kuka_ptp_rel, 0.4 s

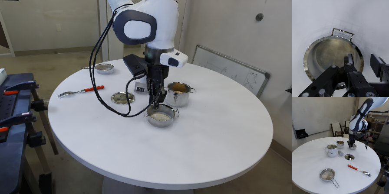R joints -10 39 -3 -113 4 153 -9, 587 -134 40, 0 0 -100, 11 99 0, 35. Camera 311 -599 393, 39 76 -52, 90 -43 6

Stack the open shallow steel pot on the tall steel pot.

PTP_REL {A1 0.25, A2 0.18, A3 -0.20, A4 0.23, A5 -0.19, A6 -0.22, A7 0.39}
GRIP(0.4)
